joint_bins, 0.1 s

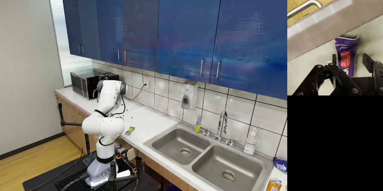R joints 41 47 5 -129 -45 175 112, 276 377 48, 0 1 -100, 43 90 1, 57. Camera -471 -833 1081, 65 67 -35, 72 -70 0

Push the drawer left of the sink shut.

122 116 136 121 134 121 125 169
